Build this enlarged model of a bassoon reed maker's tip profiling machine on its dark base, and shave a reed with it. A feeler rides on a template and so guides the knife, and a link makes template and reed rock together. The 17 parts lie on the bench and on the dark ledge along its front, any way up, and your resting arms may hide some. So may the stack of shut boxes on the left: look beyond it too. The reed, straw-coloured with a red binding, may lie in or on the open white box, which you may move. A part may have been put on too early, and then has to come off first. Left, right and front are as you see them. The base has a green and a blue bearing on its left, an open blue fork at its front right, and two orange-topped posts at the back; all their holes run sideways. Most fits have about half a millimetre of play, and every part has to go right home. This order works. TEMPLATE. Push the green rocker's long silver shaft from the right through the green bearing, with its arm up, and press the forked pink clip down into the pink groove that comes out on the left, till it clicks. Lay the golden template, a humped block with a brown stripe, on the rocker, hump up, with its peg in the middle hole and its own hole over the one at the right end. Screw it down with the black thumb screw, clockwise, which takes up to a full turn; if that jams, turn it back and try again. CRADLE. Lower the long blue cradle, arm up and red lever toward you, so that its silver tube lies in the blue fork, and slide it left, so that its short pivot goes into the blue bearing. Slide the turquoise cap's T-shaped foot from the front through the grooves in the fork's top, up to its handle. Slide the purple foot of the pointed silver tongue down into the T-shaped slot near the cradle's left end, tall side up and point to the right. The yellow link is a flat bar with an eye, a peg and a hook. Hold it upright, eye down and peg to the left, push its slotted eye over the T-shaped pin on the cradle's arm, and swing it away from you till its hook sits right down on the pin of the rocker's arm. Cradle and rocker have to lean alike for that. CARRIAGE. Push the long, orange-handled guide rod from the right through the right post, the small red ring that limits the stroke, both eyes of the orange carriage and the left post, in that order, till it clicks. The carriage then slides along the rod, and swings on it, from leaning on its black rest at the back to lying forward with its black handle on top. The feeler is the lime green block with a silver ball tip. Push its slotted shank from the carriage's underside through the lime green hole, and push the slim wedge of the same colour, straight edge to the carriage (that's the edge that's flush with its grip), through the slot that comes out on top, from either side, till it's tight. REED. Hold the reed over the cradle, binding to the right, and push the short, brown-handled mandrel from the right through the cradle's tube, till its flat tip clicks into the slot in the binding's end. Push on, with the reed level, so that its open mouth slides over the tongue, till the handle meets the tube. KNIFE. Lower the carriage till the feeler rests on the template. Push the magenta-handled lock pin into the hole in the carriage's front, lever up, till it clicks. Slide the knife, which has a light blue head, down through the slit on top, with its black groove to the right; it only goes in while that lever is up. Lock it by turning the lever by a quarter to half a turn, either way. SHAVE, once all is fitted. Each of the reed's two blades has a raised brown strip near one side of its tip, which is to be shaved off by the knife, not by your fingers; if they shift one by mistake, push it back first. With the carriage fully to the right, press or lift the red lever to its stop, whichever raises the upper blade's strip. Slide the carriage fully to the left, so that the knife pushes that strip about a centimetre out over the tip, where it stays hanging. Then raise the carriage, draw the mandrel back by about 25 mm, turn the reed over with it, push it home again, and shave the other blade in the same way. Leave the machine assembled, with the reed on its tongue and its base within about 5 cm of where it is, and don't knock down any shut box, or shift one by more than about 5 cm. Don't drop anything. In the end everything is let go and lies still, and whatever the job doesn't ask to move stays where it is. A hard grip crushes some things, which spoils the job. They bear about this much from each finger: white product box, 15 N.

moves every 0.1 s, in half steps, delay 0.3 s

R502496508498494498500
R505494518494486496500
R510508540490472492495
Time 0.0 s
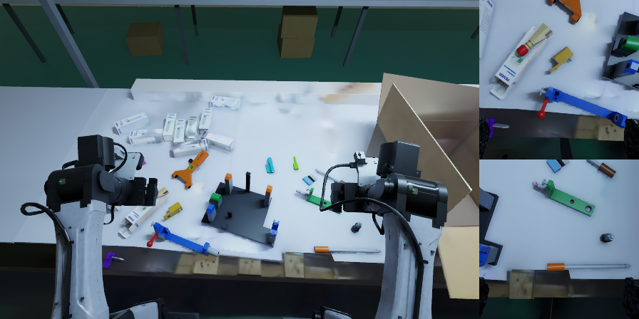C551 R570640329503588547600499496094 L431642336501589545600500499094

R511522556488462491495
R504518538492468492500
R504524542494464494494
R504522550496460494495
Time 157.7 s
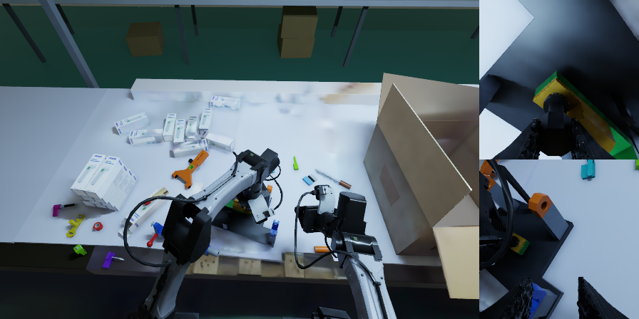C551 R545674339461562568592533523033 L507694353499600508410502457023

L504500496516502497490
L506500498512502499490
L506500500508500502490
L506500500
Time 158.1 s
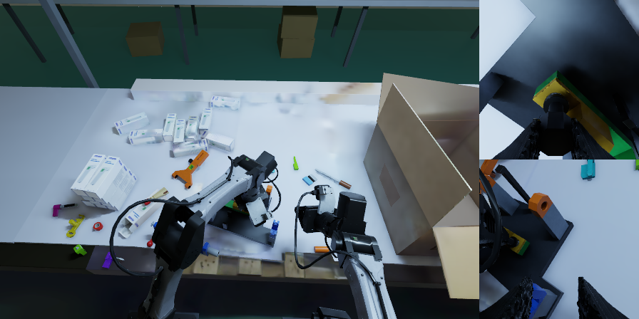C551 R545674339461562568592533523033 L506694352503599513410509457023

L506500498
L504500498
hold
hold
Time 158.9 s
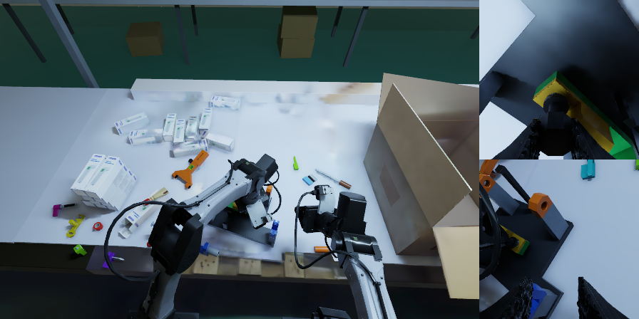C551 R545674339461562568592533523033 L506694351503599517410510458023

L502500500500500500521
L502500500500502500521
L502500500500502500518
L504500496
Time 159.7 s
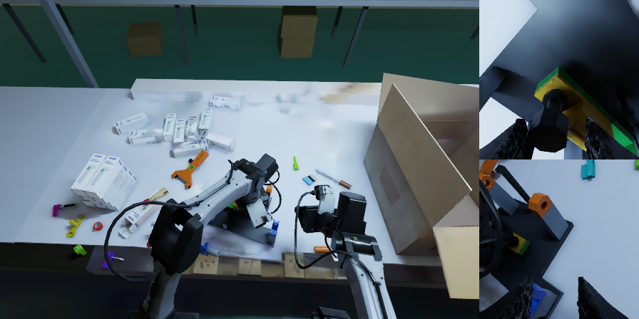C551 R545674339461562568592533523033 L506694352502598519410510457043

L502502498492502498500
L504502500490502500500
L504500500490502500500
L500500500490500500500
L496498498488500503500
L496498500488500503500
L496500500488500503500
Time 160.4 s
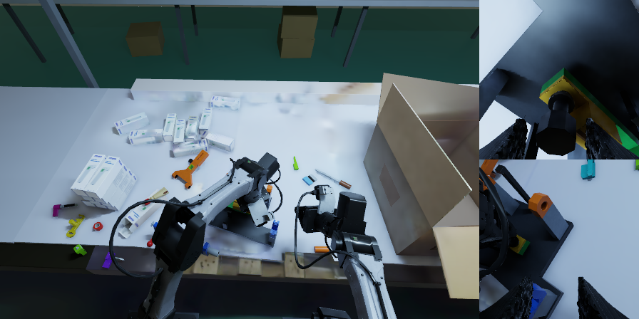C551 R545674339461562568592533523033 L507695353502599517410509458043

L492502496486502503500
L492502496486502503500
L492500496488502501500
L494500494490500500500
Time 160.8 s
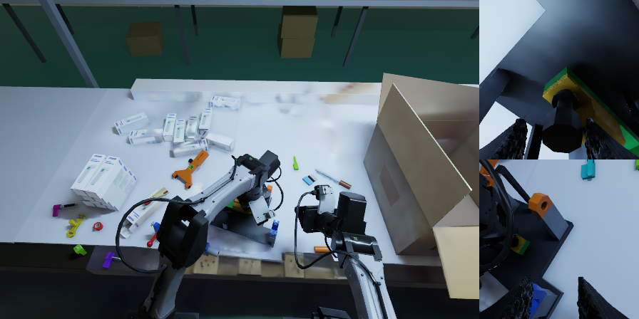C551 R545674339461562568592533523033 L508694354501599514410507457043

L494500494492478498500
L496500494494456496500
L496500496494418492500
L496500496494390490500
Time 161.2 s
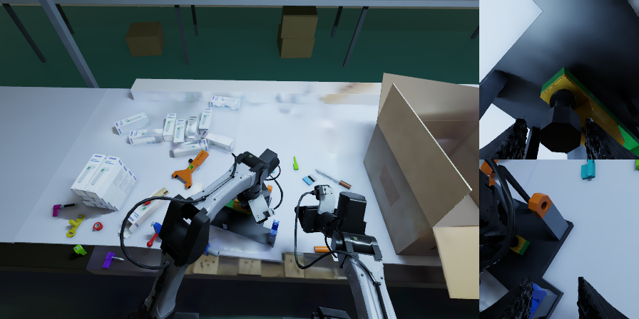C551 R545674339461562568592533523033 L508695354501599511410506457043

L496500496493370488500
L496500496493360486500
L498500498493354486500
L498500498493350486500
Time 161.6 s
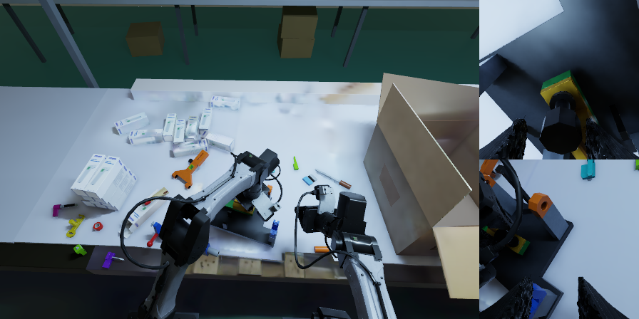C551 R545674339461562568592533523033 L508694354500599510431508428043

L498500498493348486500
L498500500495348484500
L498498500495348484500
L498498500495348484500
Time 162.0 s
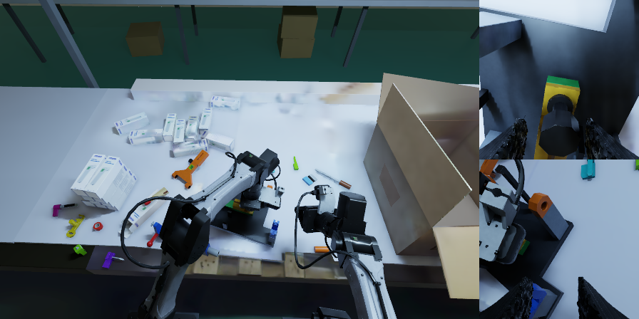C551 R545674339461562568592533523033 L508695354499600509491509401043

L498498500495348484500
L498498500495348484500
L498498502495346486500
L496498502495346486500
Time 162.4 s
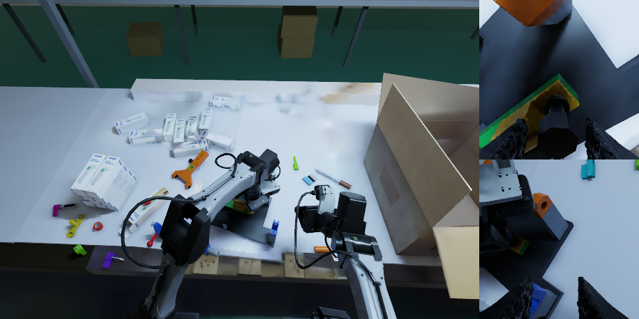C551 R545674339461562568592533523033 L509695354499600508558507419043

L496498502495346486500
L498498504497346486500
L496498504497346486500
L496498504497346486500
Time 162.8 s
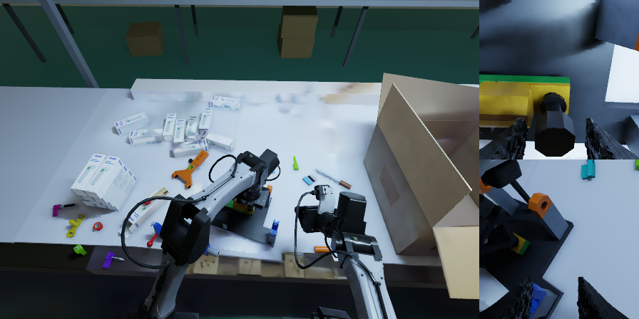C551 R545674339461562568592533523033 L509695354499600507597502477043

L496498504497350486500
L496498504497354486500
L496498504497372488500
L494498504498390490500
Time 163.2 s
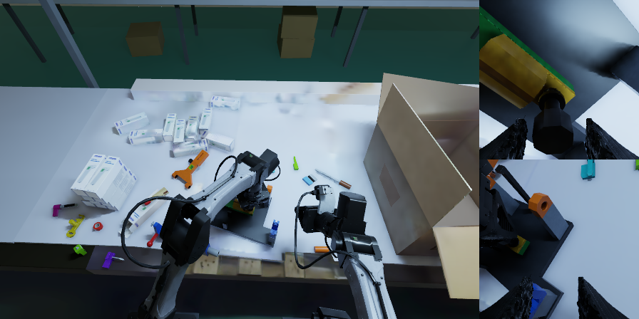C551 R545674339461562568592533523033 L509695354500600506589497546043

L494498504500424494500
L494498506500452496500
L494498506500474498500
L494498506500484500500
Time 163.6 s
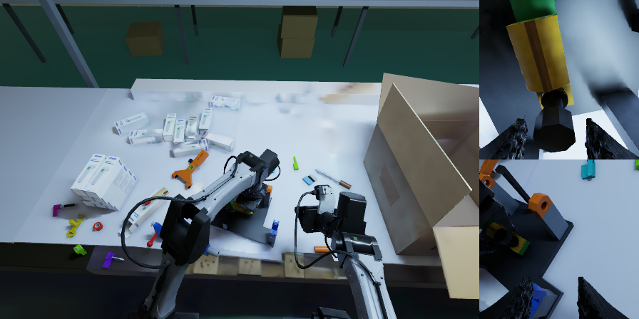C551 R545674339461562568592533523033 L508695354502600506549494587043

L494498504500490500500
L494498506500492500500
L494498504
L496498504
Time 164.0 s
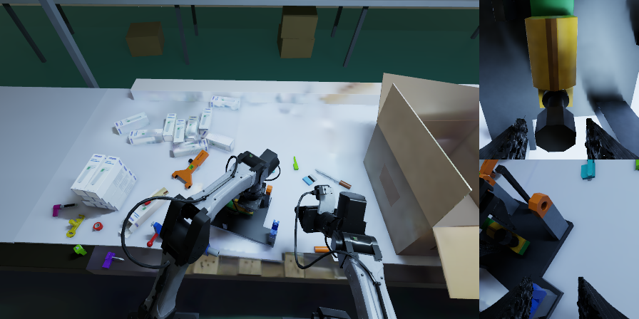C551 R545674339461562568592533523033 L508695354502600506537494593043

hold
hold
hold
L498502498
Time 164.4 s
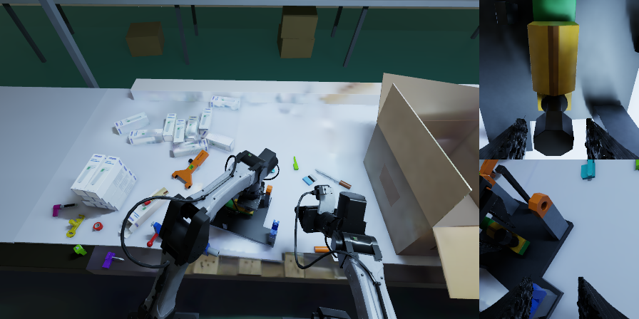C551 R545674339461562568592533523033 L507694355502600506533494594043

L498504496
L498502498
L500502498500500502460
L500502498500500502460
L500500500500500500477
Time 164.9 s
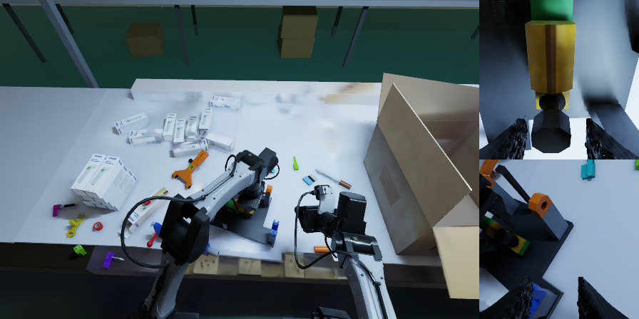C551 R545674339461562568592533523033 L507694355502600506533494594043

L500500500500500500477
L500500500500500500477
hold
hold
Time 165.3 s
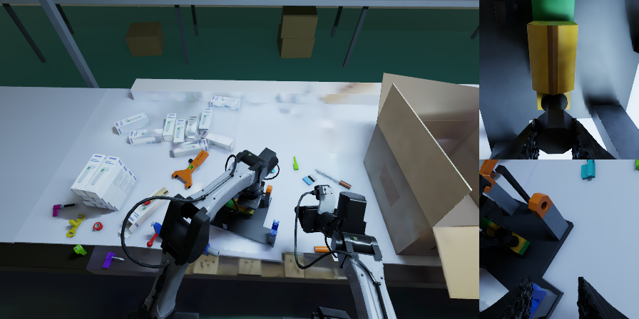C551 R545674339461561568592533523033 L507694355502600506533494594023

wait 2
L500504500500508502490
L500508500500516502490
L500508500500530504490
L500508500502544504490
L500508500502552506490
L500508500502558506490
L500508500502560506490
L500508500502562506490
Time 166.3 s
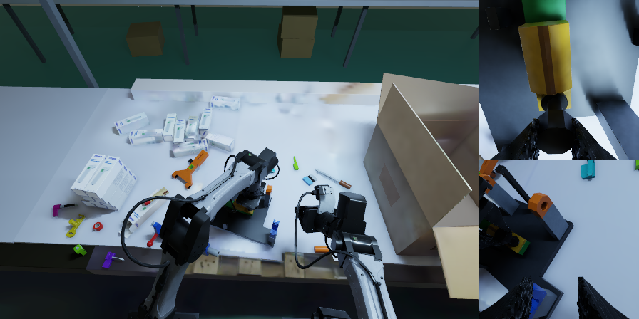C551 R545674339461561568592533523033 L507694355502600506544494589023

L500508500502562506490
L500508500502564506490
L500508502502564506490
L500506502502564506490
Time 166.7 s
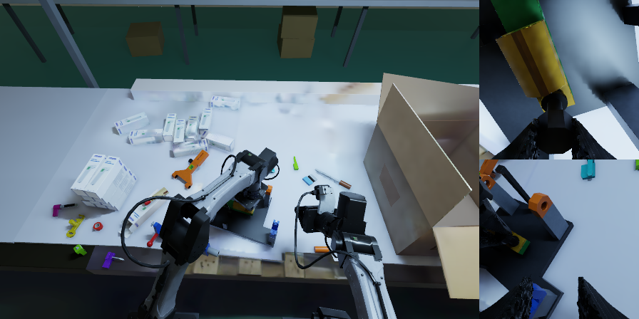C551 R545674339461561568592533523033 L508694355502600505566495575023

L500506502502564506490
L500506502502564506490
L500504504504564506490
L500504504504562506490
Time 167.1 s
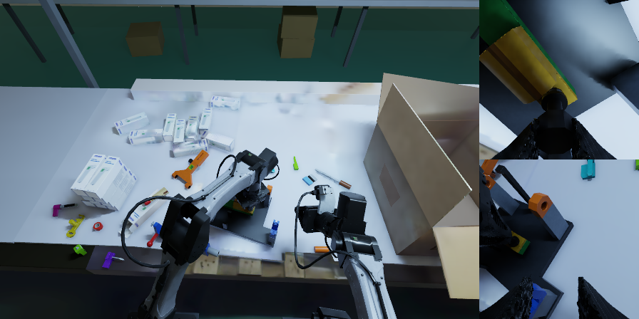C551 R545674339461561568592533523033 L508694355501600505584497554023

L500504504504562506490
L500504504504562506490
L500504506504564506490
L502504506504564506490
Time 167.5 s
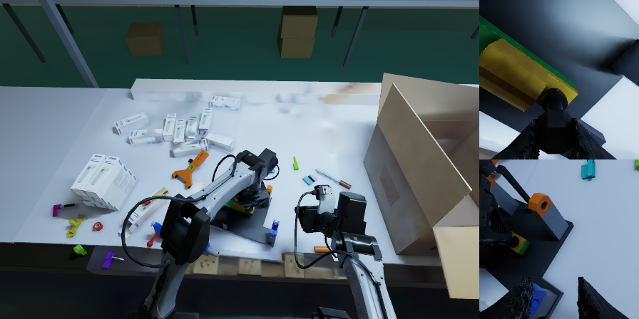C551 R545674339461561568592533523033 L508695354500600504596498528023

L502504506504564506490
L502504506504564504490
L502504506504564504490
L502504506504564504490
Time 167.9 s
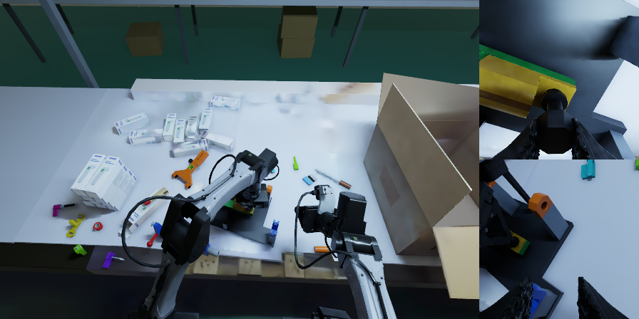C551 R545674339461561568592533523033 L508695354500600504600500500023

L502504506504562504490
L504504508504562504490
L504504508504562504490
L504502508504564504490
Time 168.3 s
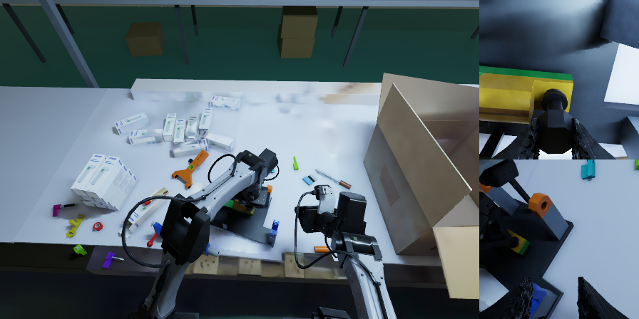C551 R545674339461561568592533523033 L508695354499600504596502472023

L504502508506564504490
L506502508506564502490
L506502508506564502490
L506502508504564502490
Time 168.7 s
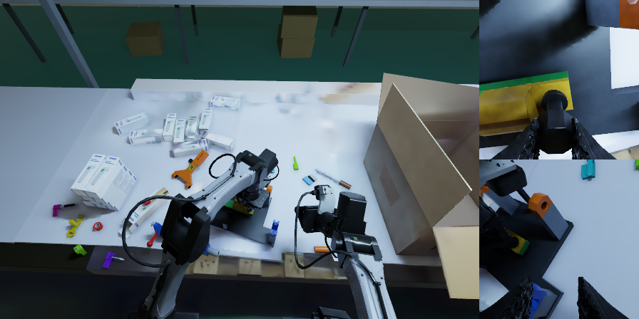C551 R545674339461561568592533523033 L508695353499600504585503447023

L506502508504564502490
L506502508504562502490
L506500508504560502490
L506500508504558502490
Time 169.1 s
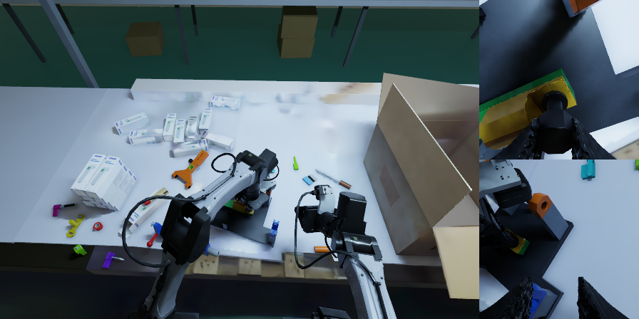C551 R545674339461561568592533523033 L508695353498600505566505425023

L506500508504550500490
L508500508504544500490
L508500508504530498490
L508500508504520498490
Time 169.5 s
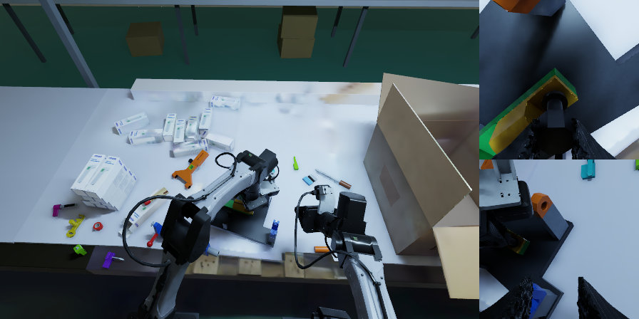C551 R545674339461561568592533523033 L507695353498600505544506411023

L508500506504512498490
L508500506504508496490
L508500506504506496490
L508500506504506496490
